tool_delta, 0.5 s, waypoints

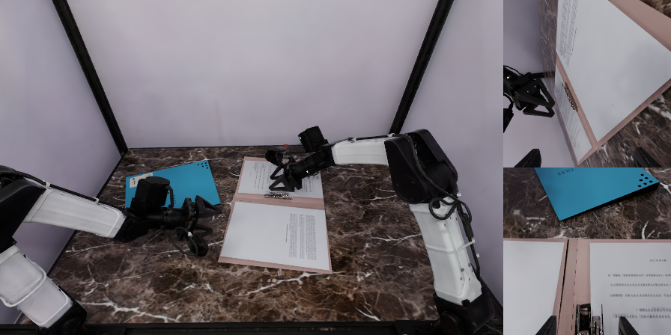R 59 588 628, -80 59 10, 13 1 99, 49. L -122 574 459, 83 47 30, -43 88 -19, 72. Camera 657, -2 64 77, 100 2 0

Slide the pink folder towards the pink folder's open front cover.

R454498526500500500501 L500504500499500499499
